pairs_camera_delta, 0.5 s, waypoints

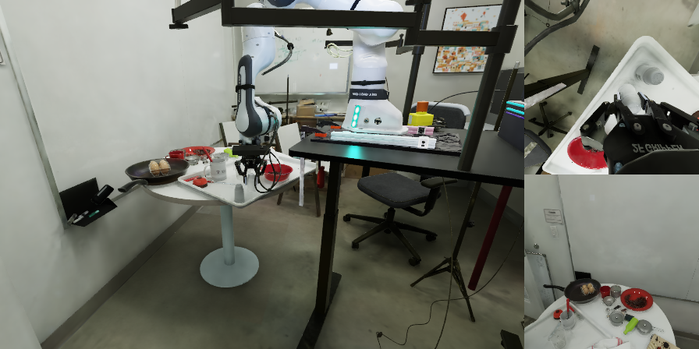R -44 31 1066, 1 94 34, -100 -1 7, 39. Camera 473, -1 -94 -35

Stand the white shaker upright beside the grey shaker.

position x=-8 y=+25 z=+15 rotation rx=+0.8 ry=+2.2 rz=+1.2 grip=-38
